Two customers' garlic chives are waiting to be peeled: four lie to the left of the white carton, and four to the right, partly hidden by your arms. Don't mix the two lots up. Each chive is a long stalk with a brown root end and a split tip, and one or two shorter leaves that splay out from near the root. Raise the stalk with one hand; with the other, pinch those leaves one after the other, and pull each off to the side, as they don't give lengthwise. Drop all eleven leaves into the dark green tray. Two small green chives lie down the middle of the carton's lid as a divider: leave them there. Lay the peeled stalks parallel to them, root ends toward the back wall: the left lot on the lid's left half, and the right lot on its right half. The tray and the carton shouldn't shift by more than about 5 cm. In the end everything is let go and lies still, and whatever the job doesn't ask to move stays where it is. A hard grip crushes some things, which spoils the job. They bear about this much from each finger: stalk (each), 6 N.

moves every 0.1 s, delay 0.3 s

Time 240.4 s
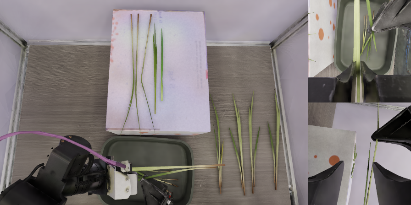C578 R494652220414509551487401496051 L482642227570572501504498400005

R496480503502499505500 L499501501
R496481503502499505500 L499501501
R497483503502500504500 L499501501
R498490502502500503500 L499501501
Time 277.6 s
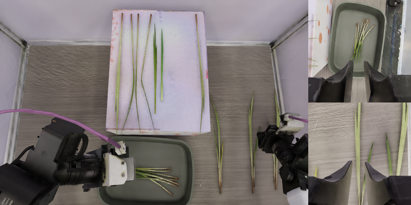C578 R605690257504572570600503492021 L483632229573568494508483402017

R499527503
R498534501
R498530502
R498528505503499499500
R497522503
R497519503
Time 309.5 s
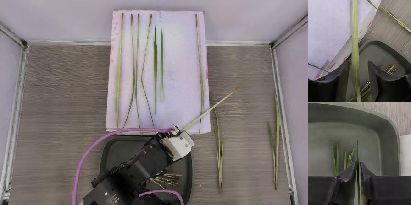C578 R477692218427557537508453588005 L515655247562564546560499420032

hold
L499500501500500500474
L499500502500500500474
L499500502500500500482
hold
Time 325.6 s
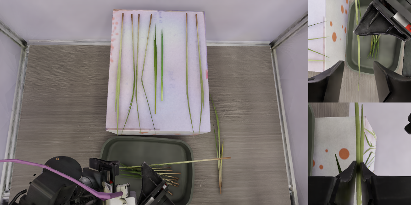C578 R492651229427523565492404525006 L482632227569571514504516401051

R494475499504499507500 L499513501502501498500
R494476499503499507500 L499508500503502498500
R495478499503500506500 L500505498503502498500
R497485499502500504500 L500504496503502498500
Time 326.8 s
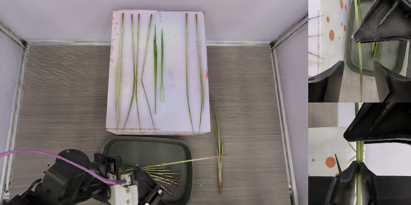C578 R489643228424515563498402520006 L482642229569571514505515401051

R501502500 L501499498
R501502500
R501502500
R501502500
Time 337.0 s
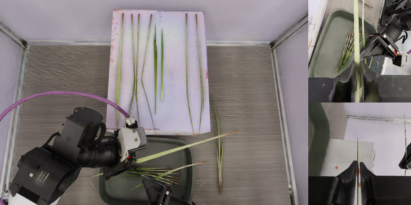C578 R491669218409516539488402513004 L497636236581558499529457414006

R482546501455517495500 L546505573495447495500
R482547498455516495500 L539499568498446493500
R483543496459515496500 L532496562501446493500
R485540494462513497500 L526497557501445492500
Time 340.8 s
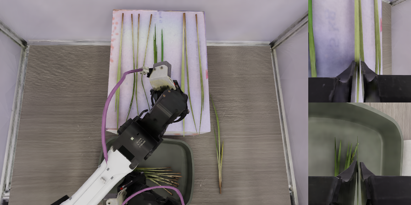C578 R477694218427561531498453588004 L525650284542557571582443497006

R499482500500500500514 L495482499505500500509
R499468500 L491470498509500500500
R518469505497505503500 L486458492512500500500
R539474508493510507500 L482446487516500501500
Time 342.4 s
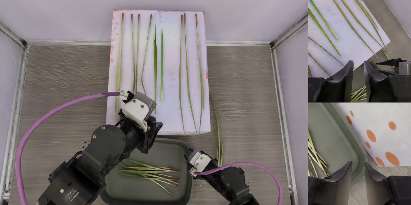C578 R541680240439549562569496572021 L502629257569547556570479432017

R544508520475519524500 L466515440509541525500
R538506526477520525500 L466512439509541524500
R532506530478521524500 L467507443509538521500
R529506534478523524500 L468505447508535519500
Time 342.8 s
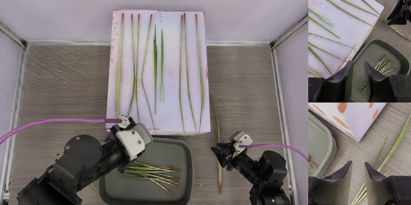C578 R562685247446554564583522552021 L494631245573556539548498413017

R524505533480522522500 L473506454506529515500
R522504530482521520500 L477507461503524513500
R516502522486517516500 L484508471500517509500
R512501517489514512500 L490506479499511506500
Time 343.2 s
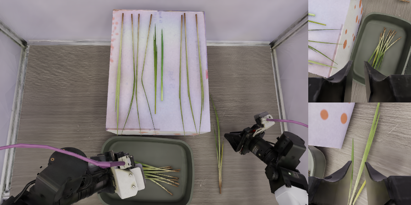C578 R574688259450557565585546524021 L486630233572566524519514403017

R505500507492509508500 L494506484497507503500
R501499502495505506500 L496505487497505502500
R499499499496502504500 L497504488497504501500
R499499498497501503500 L497504488497504501500
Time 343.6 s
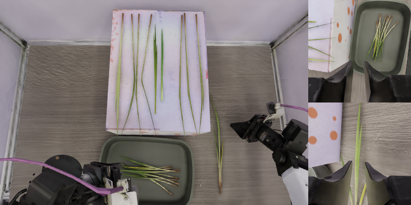C578 R580689266454558567581558506021 L483631229569570518508518402017

R498500498498500502500 L498503489497503501500
R497500497497500502500 L499503492497502501500
R497500496497500502500 L500504496
R497500497 L501503499
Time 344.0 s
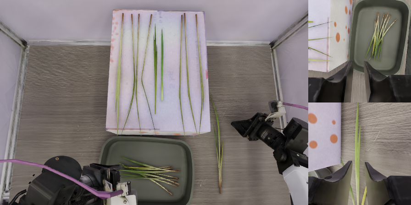C578 R580689267454558567581559504021 L482631227569570516505517402017

R498501497 L501502500
R498501498 L501502501
L501502502
L501502502
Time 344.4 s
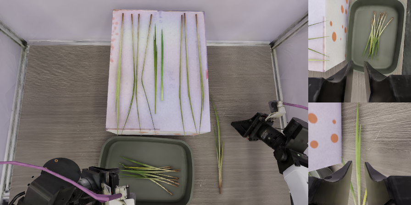C578 R580689266454559566580560502021 L482631226569571514504515401017

L501502502
L501502502
L501502502
L501501502
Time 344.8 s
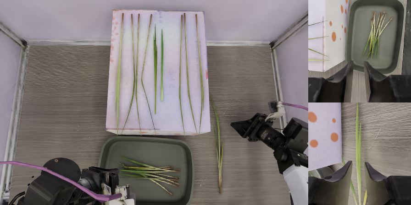C578 R580689266453560565580560502021 L482631226569571514504515401017

L501501502
L501501502
hold
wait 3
R490510499
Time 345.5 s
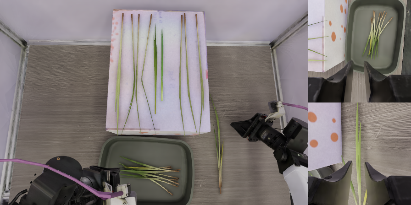C578 R579689266453559566580561502021 L482632226569571513504515401017

R481520498501499500500
R477527497
R480526495
R486523498
R492519501502503498500
R491520500502502498500
R491521498
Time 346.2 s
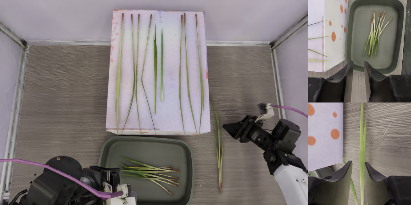C578 R573695265450558564578562504021 L482632226569571513504515401017

R493518498501502498500
R495515498501502497500
R495514498500502497500
R495514498500502497500
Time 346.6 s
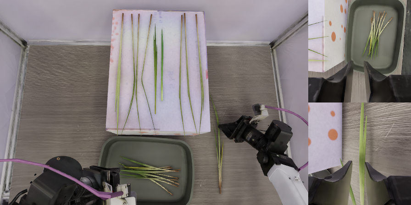C578 R570699265450557565578563504021 L482632226569571513504515401017

R494516497499502498500
R496515496499502498500
R498512496499502498500
R500509496500502498500
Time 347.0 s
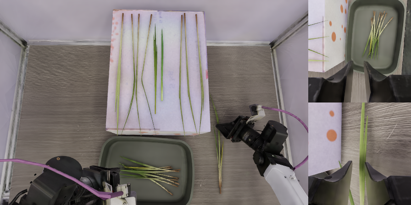C578 R568701265451557566578562505021 L482632226569571513504515401017

R500508496500502498500
R500508495
R500508495
R500506496
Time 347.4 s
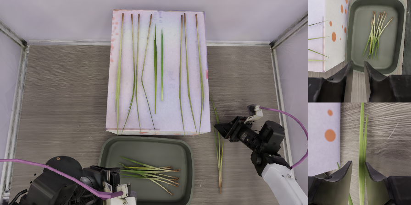C578 R568702266451557566578562505021 L482632226569571514504515401017

R500503499
hold
hold
hold
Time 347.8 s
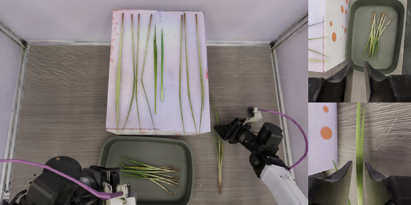C578 R568704264452558566579561503021 L482632226569571514504515401017

hold
hold
R499499499500500500485 L499500500500500500535
R499498499500500500485 L499500500500500500535
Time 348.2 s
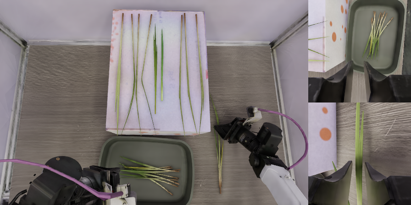C578 R568704265453558566579561503021 L482632226569571514504515401017

R499498499500500500489 L500500500500500500525
R500497500
R504485500
R509472501
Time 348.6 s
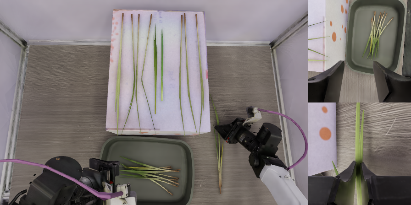C578 R568704265453558566579561503006 L482632226569571514504515401052

R515447500503498498507
R521424501507496496500
R520411495515490490500
R514411485520485485500
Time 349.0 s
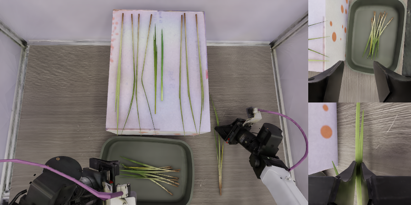C578 R570698264454559566580560502006 L482632226569571514504515401052

R506421474523480481500
R503429471525478479500
R502432472527478478500
R501431474528477477500
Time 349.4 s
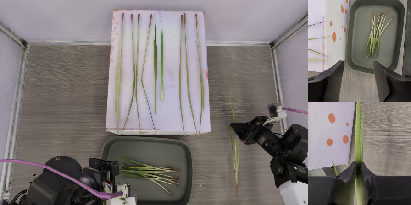C578 R575671262455550574587544523006 L482632226569571514504515401052

R492434475529477476500
R485437475530476476500
R470449475531476476500
R460457475531477476500
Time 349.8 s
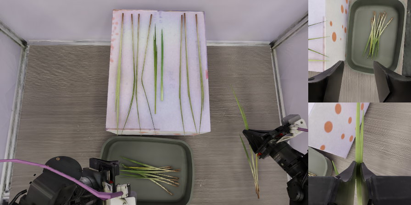C578 R575652254452540578587514547006 L482632226569571514504515401052

R444469478532477475500
R434483479531478475500
R430494484531481475500
R432497491533485475500
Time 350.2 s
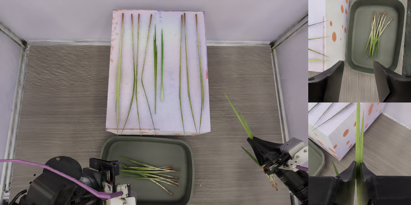C578 R564641246443529577576482563006 L482632226569571514504515401052

R435496496535488476500
R438495499536491477500
R440491502538493478500
R439489503539494478500
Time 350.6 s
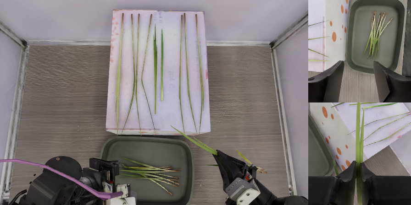C578 R537643236427523564547449572006 L482632226569571514504515401052

R436490504540494479500
R434489503540494479500
R439488503537494482500
R444484503534495485500
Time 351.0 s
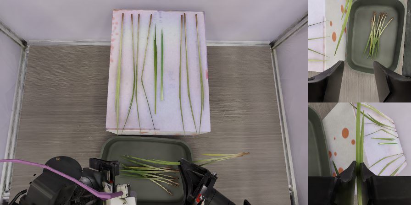C578 R513645230419521555518421558006 L482632226569571514504515401052

R458478505529497491500 L499503502
R466470506525497496500 L499506504
R480465508519500501500 L500512505
R489466509514501504500 L500519506
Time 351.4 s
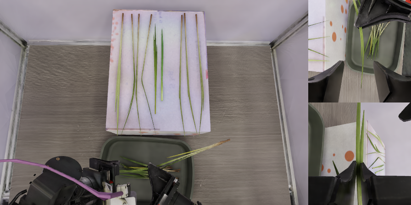C578 R494652227417526550492407536006 L482632226569571514504515401052

R494471508509502505500 L499524504
R495475507506502504500 L499522502
R496478507505502504500 L499514501
R496479506505501504500 L500510500503502498500
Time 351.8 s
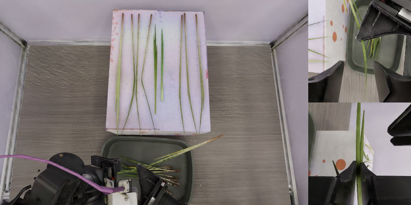C578 R490649228417522551489404524006 L482636228568572513505514401052

R496483505504501503500 L500508498503502498500
R498490503502501502500 L499509496502502499500
R499496503 L499506496
L499504496
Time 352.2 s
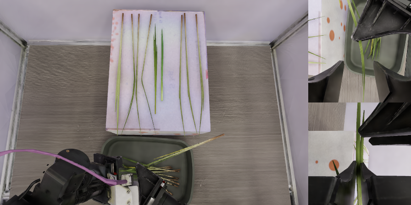C578 R489644229416517552492402520006 L482640229568572514505514401052

L500503497
L499504496
L499504496
L498504496
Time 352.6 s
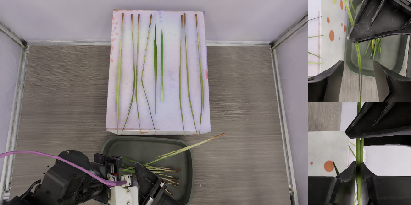C578 R489643230417516553493402520006 L482641229569571515505515401052

L499503496
L500501497
hold
hold
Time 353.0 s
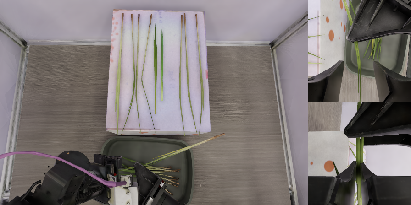C578 R489643230417516553493402520006 L482641228569571514505515401052

hold
hold
L500501499499498499460
L500502499499496498460
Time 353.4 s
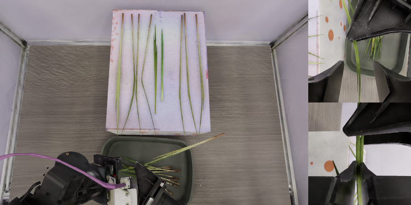C578 R489643230417516553493402520006 L482642228569571514504516401052

L500501499499496498465
L500499500499496499492
L501497502500497499500
L501498501499497499500
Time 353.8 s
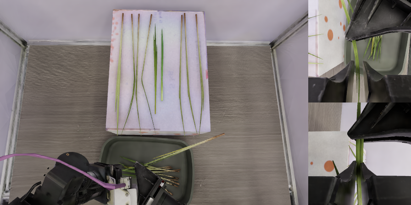C578 R489643229417516553493402520006 L481643227569571515505516401008

hold
hold
L501499501500498500507
hold
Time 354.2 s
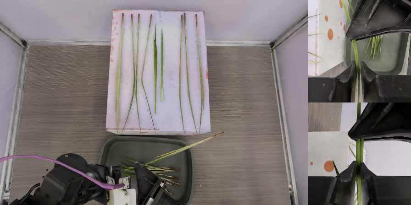C578 R489643229417516553493402520006 L481642228569571516506516401006

hold
hold
hold
hold
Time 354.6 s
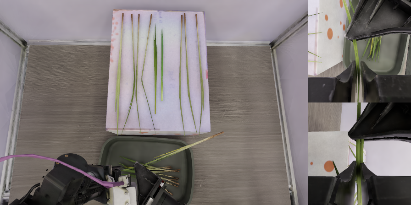C578 R489643229417516553493402520006 L481642228569571516508514401005

R500501499500500500516
R500501499500500500516
R500501499500499500513
hold
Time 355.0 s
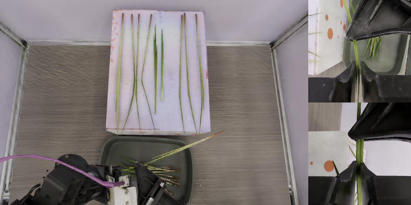C578 R489643230417516553493402520014 L482642228569570517509515402005

L498501498
L498501498
L498501498
R506498487 L498501498
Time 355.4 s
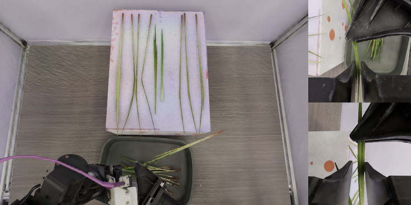C578 R489643230417516553493402520021 L482642228569570518509516402005

R511496475 L498501498
R518498469505498500500 L498501498497501500500
R522501469509496499500 L499500498494501499500
R522510486514495498500 L499499498490501497500
R516512498517494498500 L502497499487502495500
R511510503518491498500 L503498501482502494500
R509504502518489500500 L504500499479503493500
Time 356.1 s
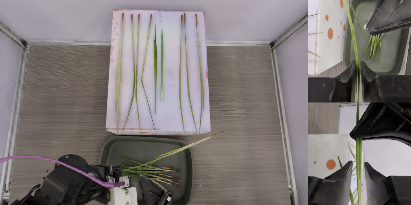C578 R494642220414512549494401514021 L481642227569571516508514401005

R507497497519486502500 L504499497478503493500
R507494492520484503500 L504499494478503492500
R507496490522483504500 L504497492479504492500
R507499488524483505500 L504497492480504492500
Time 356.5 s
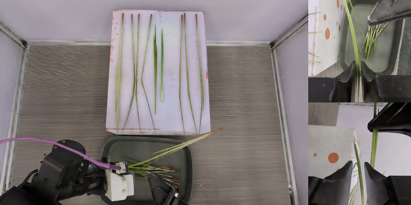C578 R499649223411508544491400500021 L481641229572569504510496401005

R506500487525483506500 L503497493482503493500
R505501486526483506500 L503497493484503493500
R504498486524485505500 L503497494487503494500
R504493485522487506500 L503496495489502494500
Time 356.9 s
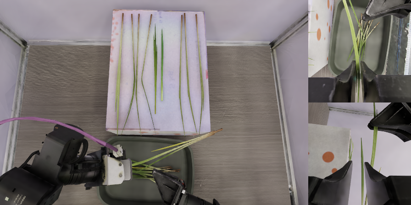C578 R503652224406499534495402482021 L481641229575566493508481402005

R502488485517490506500 L504497496492502495500
R501489488512494504500 L503498497493502496500
R501493492508496502500 L503498498495501496500
R501497495505498501500 L503498499495501496500
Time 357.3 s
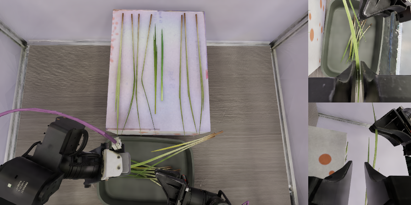C578 R503653222403492523501405468021 L481641228576564489507475404005

R502501497503499500500 L502499499496501497500
R501503498 L502499499497501498500
R501506500
R501506501
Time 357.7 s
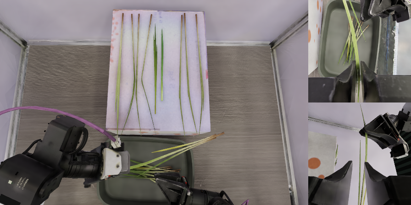C578 R503649220403487519505408462021 L482640228577562485506470405005

R500504501
R500503501
hold
hold
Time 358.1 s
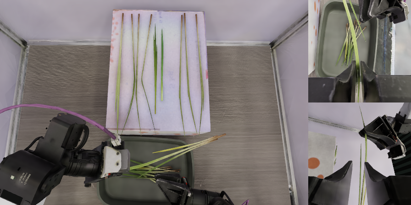C578 R504650220403488519504408461021 L482640227578561484505469405005

R495493509500499499531
R491484519500497499531
R488482522500498499522
R487480520
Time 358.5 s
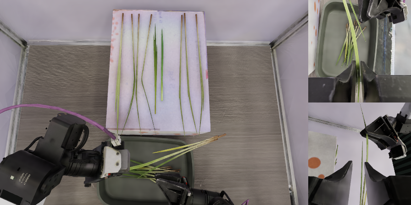C578 R504651220403488519504408461029 L482640227578561484505469405005

R488487511
R490492509
R490491509
R491490510
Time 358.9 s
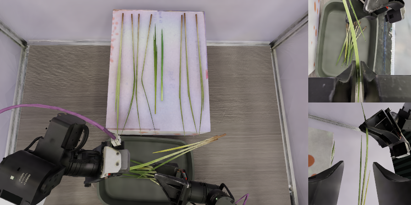C578 R501647226402488519504408461051 L482640227578561484505469405005

R491489509
R492489509
R493490506
R495491504
